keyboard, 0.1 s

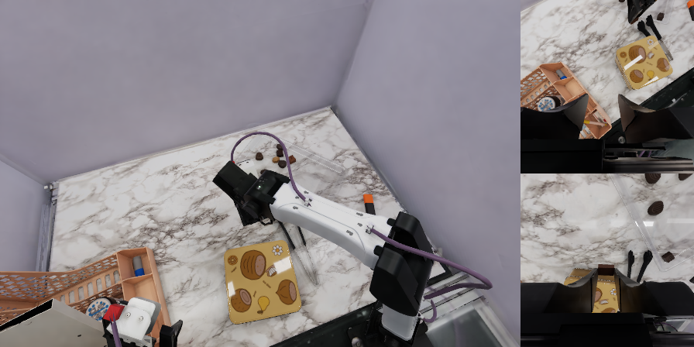R -20 645 262, -12 91 40, 93 -4 37, 32. L -194 548 4, 20 57 80, 97 0 -24, 64. Camera 756, 0 85 52, 100 1 0

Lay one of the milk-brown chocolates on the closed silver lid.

R> a3 r2 s11 q1 x32 L> z2
